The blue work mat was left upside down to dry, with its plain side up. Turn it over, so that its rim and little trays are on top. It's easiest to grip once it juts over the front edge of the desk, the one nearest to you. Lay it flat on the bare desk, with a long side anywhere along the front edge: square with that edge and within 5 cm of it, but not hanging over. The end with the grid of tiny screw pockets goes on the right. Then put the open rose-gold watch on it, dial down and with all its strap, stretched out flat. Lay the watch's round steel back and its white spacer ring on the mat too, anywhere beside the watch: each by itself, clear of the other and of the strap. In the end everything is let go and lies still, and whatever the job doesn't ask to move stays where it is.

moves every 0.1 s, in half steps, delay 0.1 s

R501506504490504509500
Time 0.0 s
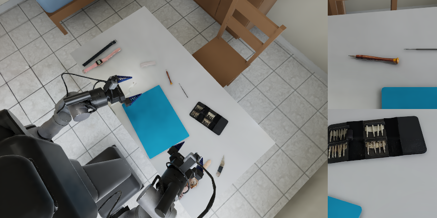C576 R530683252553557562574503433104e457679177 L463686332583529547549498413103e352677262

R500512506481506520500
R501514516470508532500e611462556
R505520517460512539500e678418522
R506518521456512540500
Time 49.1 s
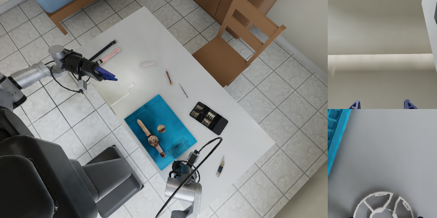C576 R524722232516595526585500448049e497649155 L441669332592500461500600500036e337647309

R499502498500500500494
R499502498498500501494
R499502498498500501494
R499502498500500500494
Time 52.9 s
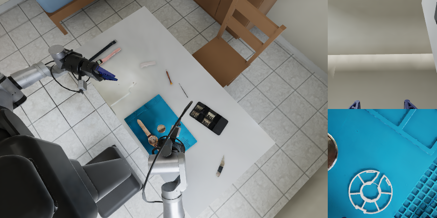C576 R508706260508592538597502474063e501649174 L441669332592500461500600500036e337647309

R549452420528464496508
R550456422526466496511
R548460429524468497508
R536474447518482497506
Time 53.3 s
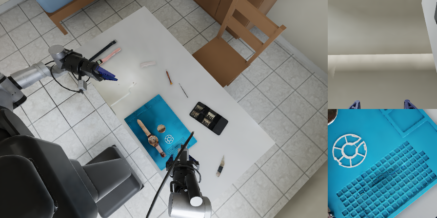C576 R517697245496582557600502505078e499640147 L441669332592500461500600500036e337647309

R527484465510492497500
R510494484504494499500
R507498494
hold
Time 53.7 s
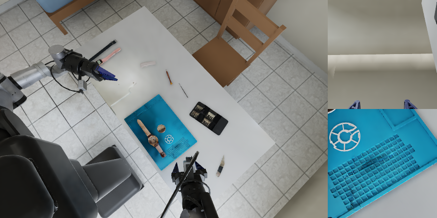C576 R522694238493579562599500512082e496636140 L441669332592500461500600500036e337647309

hold
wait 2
R481506512496492499500
R461516524493486496500
R430528544488474495495
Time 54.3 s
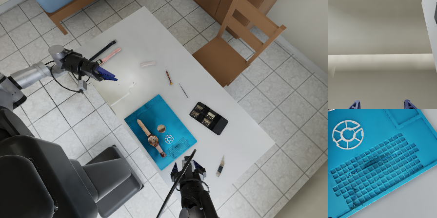C576 R520695240492580560599499515082e497637142 L441669332592500461500600500036e337647309

R407536553482464495495
R401536561481460493494
R403536560481460493494
R406536555481462493494
